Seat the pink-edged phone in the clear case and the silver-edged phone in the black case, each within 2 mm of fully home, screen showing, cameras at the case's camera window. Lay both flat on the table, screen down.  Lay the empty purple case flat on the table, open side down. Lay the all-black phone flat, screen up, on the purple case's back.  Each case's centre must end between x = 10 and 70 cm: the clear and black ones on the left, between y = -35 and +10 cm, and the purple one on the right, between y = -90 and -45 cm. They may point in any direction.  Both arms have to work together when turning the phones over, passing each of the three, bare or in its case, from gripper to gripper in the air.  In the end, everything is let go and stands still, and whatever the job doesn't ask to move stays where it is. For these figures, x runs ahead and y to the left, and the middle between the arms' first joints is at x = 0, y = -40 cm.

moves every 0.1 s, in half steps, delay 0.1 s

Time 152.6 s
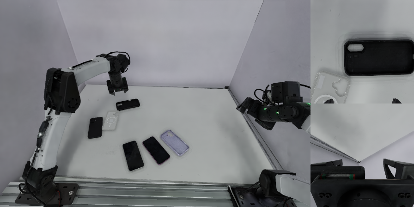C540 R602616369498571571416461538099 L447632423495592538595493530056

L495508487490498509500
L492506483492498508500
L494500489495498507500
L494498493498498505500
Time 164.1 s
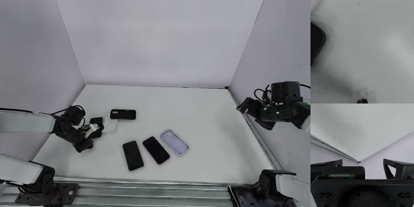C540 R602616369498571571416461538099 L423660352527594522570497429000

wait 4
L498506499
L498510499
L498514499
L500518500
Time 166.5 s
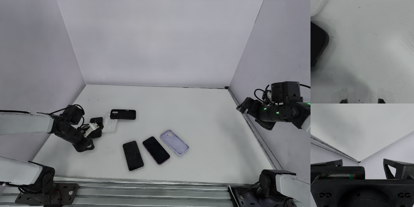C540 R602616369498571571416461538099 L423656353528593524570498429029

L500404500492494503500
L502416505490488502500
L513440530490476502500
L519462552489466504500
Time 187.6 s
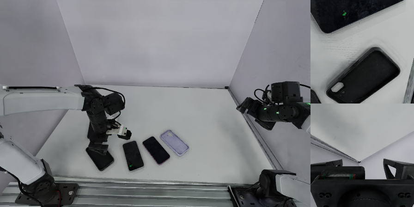C540 R602616369498571571416461538099 L448638341502600497498497400095

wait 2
L507500503500484500500
L515498505500466500500
L522496505500452500500
L524496504500444500500
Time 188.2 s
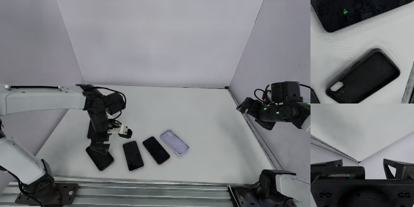C540 R602616369498571571416461538099 L449638342502600497506497400095

L523496503500440500500
L521496503500438500500
L521496503500436500500
L521496503500436500500
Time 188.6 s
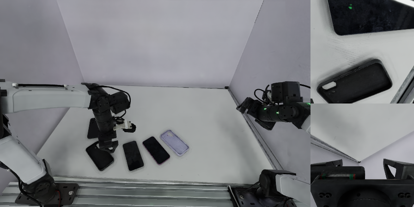C540 R602616369498571571416461538099 L453637343502600498532497405095

L523496503500436500500
L523496503500436500500
L523496503500436500500
L523496503500436500500
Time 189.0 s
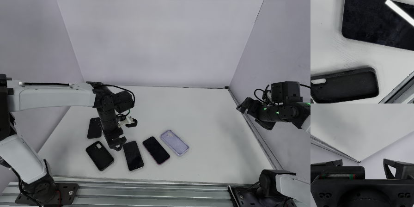C540 R602616369498571571416461538099 L456637344503600499557497418095

L521496503500436500500
L521496503500436500500
L521496503500436500500
L523496503500436500500
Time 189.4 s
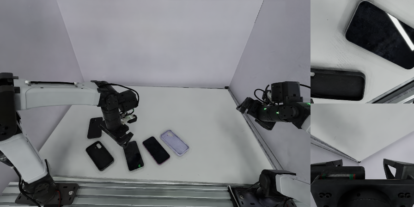C540 R602616369498571571416461538099 L460636345503600500578497438095

L523496503500436500500
L523496503500436500500
L521496503500436500500
L521496503500436500500
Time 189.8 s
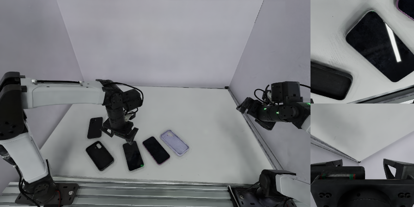C540 R602616369498571571416461538099 L464635345503600501593497463095

L521496503497436501500
L521498503497436501500
L521498503497436501500
L517498501500440500500
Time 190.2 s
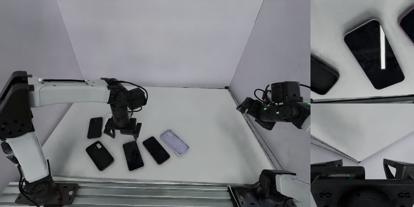C540 R602616369498571571416461538099 L467634347503600502600497492095

L513498499500454500500
L513496499500456500500
L513498499497456501500
L513498499497460501500
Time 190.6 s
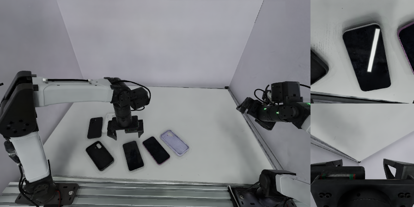C540 R602616369498571571416461538099 L470634347503600503599497515095

L512500499497462501500
L508500497499466502500
L506500496499476502500
L502500496499484502500
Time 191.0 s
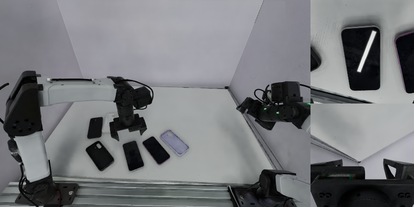C540 R602616369498571571416461538099 L472634348502600503595497532095

L499500497497492501500
hold
hold
hold
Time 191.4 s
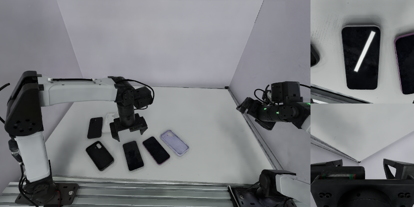C540 R602616369498571571416461538099 L472633348502600503593497536095

hold
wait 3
L500532500
L500562500
L498568499
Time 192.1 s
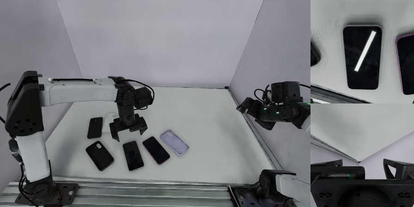C540 R602616369498571571416461538099 L472635347501600502593498536095

L499584502501498498500
L506586507
L508572508504498495500
L507580510504498495500
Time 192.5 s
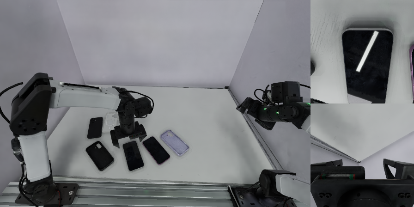C540 R602616369498571571416461538099 L471646346499600501593500536095

L508584512504498495500
L503574508504498495500
L505568509504498495500
L505558509505498493500
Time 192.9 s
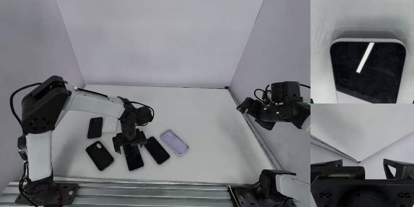C540 R602616369498571571416461538099 L471657346499600501593501537095

L504550511505498493500
L501546507
L501536507
L498530505
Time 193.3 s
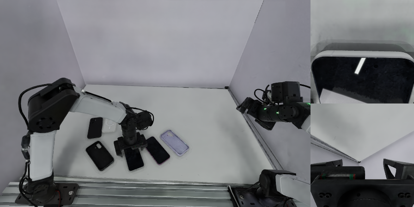C540 R602616369498571571416461538099 L471663347500600502593499537095

L496530505
L496530505
L491528500
L489528500
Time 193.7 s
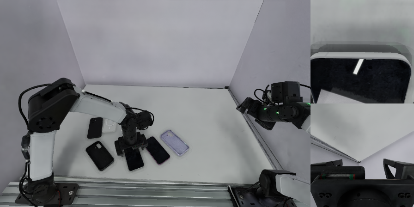C540 R602616369498571571416461538099 L472664347502600503593498537095

L489528500499500502460
L489528500499500502460
L487528499499500502470
L486528498498500504480
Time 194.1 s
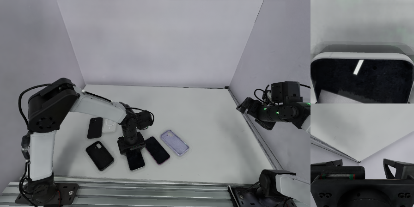C540 R602616369498571571416461538099 L473664348503600503593497537071

L486528498498500504480
L486528498498500504480
L486514498
L486498498
L486470498
L487442499
L476422500499496502490
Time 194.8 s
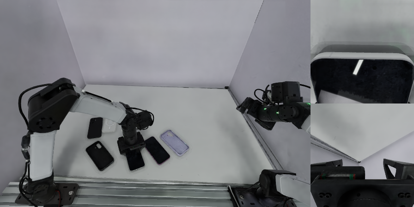C540 R602616369498571571416461538099 L472663347501600502593498537071

L471408502503492497490
L444416499504482495490
L422432494504476495490
L417458490502476496490
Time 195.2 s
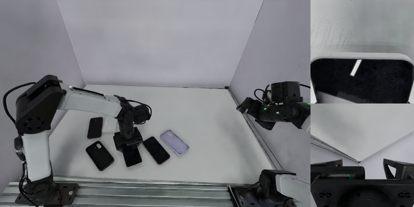C540 R602616369498571571416461538099 L468653347501600502591498541071

L407478483498474499490
L409488484499474497490
L405490482500472496490
L412488488502472495490
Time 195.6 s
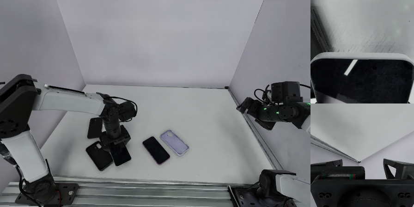C540 R602616369498571571416461538099 L454651345500600501585500553071

L427488492505476493490
L440492493503480493490
L449498491502482495490
L467498495502488495490
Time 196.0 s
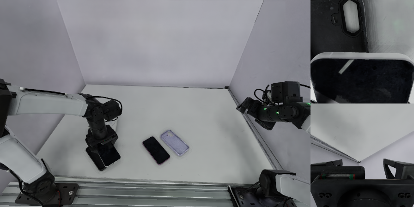C540 R602616369498571571416461538099 L442650343500600501578499563071

L476502496502490495490
L478504499502492495490
L477506499504492495490
L478506501504492495490
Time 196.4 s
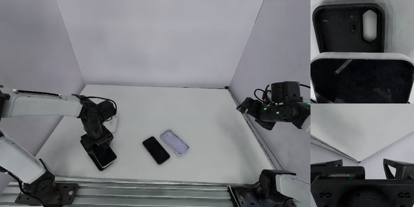C540 R602616369498571571416461538099 L437651343500600500574499567071

L482504501504494495490
L488502503504496495490
L491506505504496495490
L493510506505496493490
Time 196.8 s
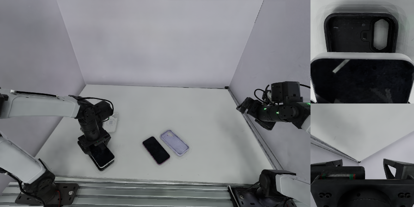C540 R602616369498571571416461538099 L435652343500600500572500570071

L496510505505498493490
L497506503504498495490
L499502502504500495490
L499500502504500495490
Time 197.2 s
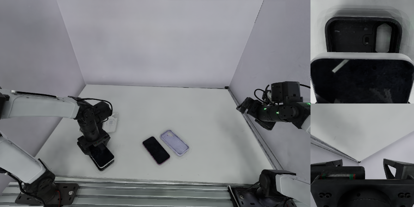C540 R602616369498571571416461538099 L434653343501600500570499571071

hold
hold
hold
hold
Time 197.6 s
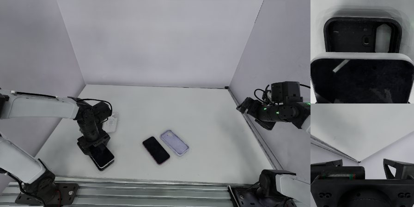C540 R602616369498571571416461538099 L434653343501600501570498571071

hold
hold
hold
hold
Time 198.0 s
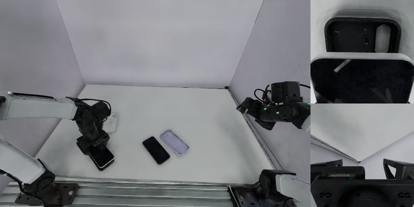C540 R602616369498571571416461538099 L434653343503600502570497571071

L494506504
L489512510497504501490
L485520515
L487524514495506502490
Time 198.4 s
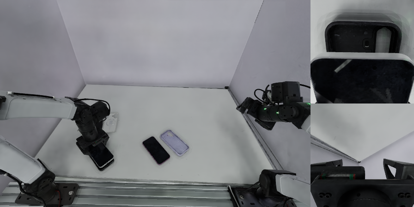C540 R602616369498571571416461538099 L433653344503600502570496571071

L489526510493506501490
L493522506493504501490
L497520503495504502490
L500522500
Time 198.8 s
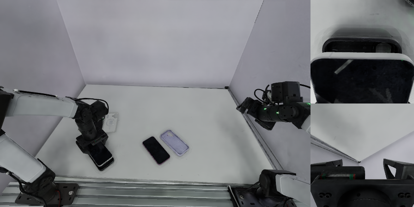C540 R602616369498571571416461538099 L431656346503600501571497570071

L499524497
L499524497
L499522497
L498518499
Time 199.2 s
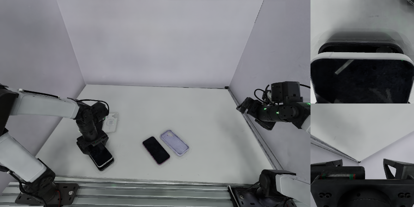C540 R602616369498571571416461538099 L431658346503600500572498569071

L499514497
L499512497
L499510497
L498510495
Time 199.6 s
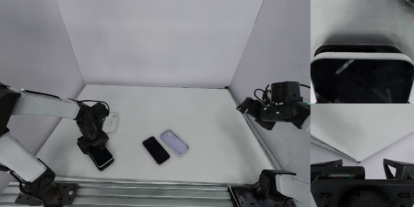C540 R602616369498571571416461538099 L431658347503600501572497569071

L498510495
L498508495
L499504497
hold
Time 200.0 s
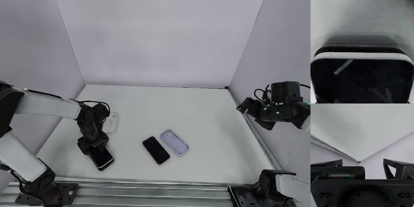C540 R602616369498571571416461538099 L431659346502600499572499569071

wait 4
L502500496
L503500493
L503500493
L501500494
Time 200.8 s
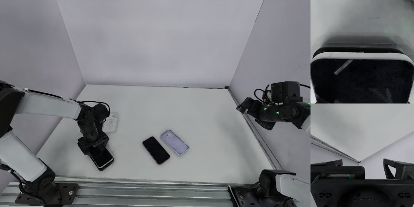C540 R602616369498571571416461538099 L431660346502600499572499569071

hold
hold
hold
hold
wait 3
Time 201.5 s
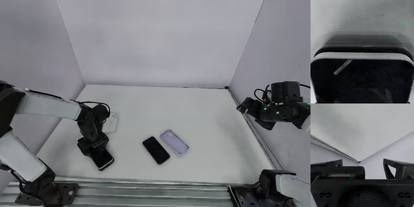C540 R602616369498571571416461538099 L431660346502600499572500569071

hold
hold
hold
hold
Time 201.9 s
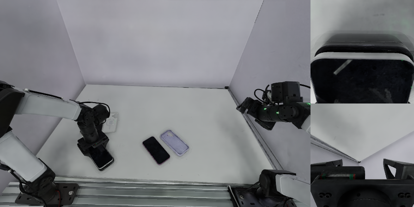C540 R602616369498571571416461538099 L431660346502600499572499570071

hold
hold
hold
L499500502500502500520
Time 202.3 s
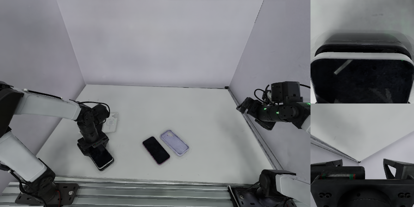C540 R602616369498571571416461538099 L431660346502600499572499570071

L499500502500502500520
L499500502500502500518
hold
hold
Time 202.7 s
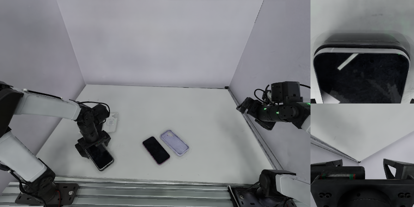C540 R602616369498571571416461538099 L431660346502600499572499570090

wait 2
L500486500
L500472500
L502458501
L503446503
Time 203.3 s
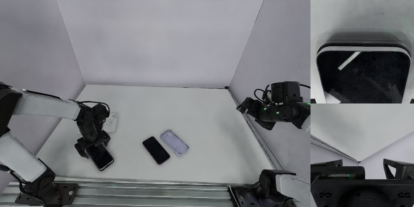C540 R601616369498571571416461538099 L431658345502600499572499569090

L505462498502500501484
L505482489501500503484
L505498483500498504472
L505504483502498505482
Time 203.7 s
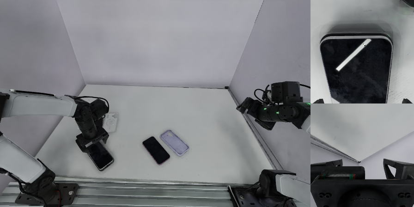C540 R601616369498571571416461538099 L432653346504600501573496568072

L504508482501494507472
L504510482504494506483
L500530489504494506489
L495548496504494506500
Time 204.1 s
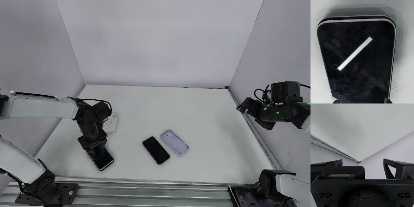C540 R601616369498571571416461538099 L434654343503600501574497567041

L492554503505492504500
L494552508505494504500
L498546510505494504500
L498542510505496504500
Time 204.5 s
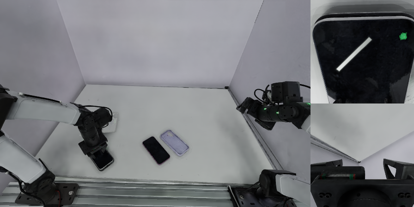C540 R601616369498571571416461538099 L434659341502600501573498568041

L498536510503496503500
L497528507503496503500
L497528507503496503500
L497528507503496503500
L497528507503496503500
L497528507503496503500
L497528507503496503500
L497528507503496503500
L497516507503496503500
L497504507503496503500
L497480507503496503500
L497458507503496503500
L496430509503496503512
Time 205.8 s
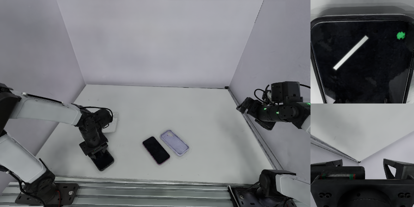C540 R601616369498571571416461538099 L434660342502600501573498568040

L496408509503496503512
L489392504502496505538
L482386496499496508530
L478400490495496511537
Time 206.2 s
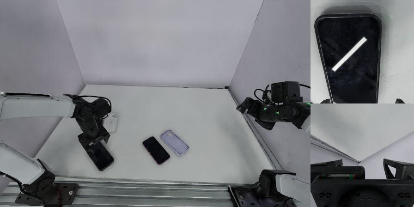C540 R601616369498571571416461538099 L436646345505600505573492568072

L476416490493498510518
L475452487493498512512
L477476488493498512500
L480492491496498509500
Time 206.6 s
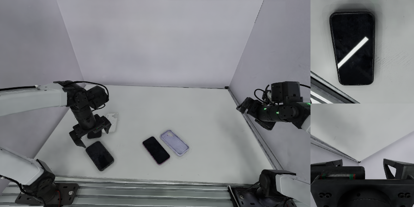C540 R601616369498571571416461538099 L436634344504600504573494568098

L486494498499498506500
L489494504
L490494507
L492494508
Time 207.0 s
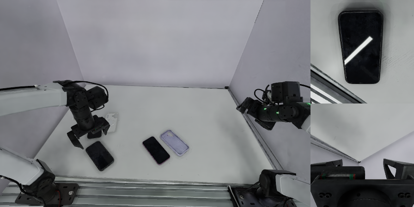C540 R601616369498571571416461538099 L434634342502600502573497568098

L495494507
L498496504
hold
hold
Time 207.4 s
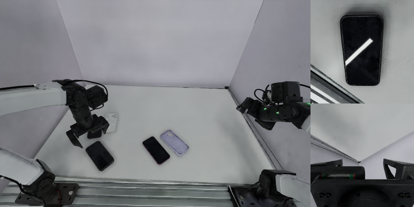C540 R601616369498571571416461538099 L433633343501600503573497569098

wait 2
L495530507
L489558510
L488566512
L488582512497500501500
L491590520
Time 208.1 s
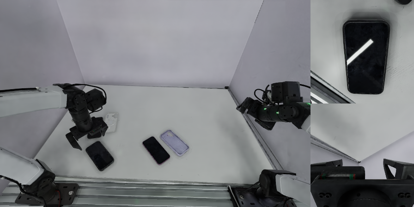C540 R601616369498571571416461538099 L431638344500600503572498570098

L491586516
L488590517
L491590520503502497500
L492582518
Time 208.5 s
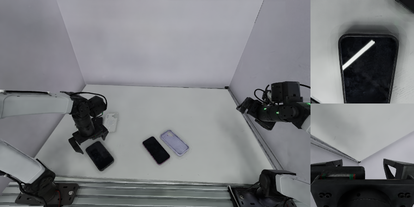C540 R601616369498571571416461538099 L429649346500600501571499570098

L497576512
L504566511
L504560506
L500558500
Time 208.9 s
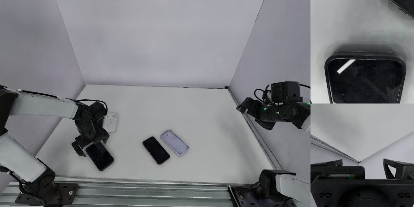C540 R601616369498571571416461538099 L428659348500600502571498570098

L499546497
L499540497
L498530495
L497526492
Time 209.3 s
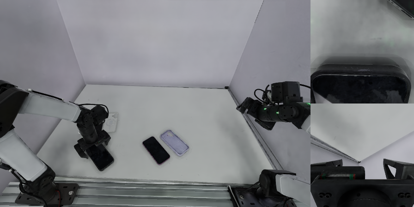C540 R601616369498571571416461538099 L429663349501600504571496570098

L494522489
L494522489
L494522489497500503460
L494522489497500503460
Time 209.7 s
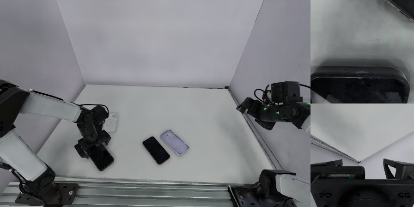C540 R601616369498571571416461538099 L429664349501600504571496570092

L495522491497500501466
L497520492498500499476
L497520492497500501476
L497520492497500501476
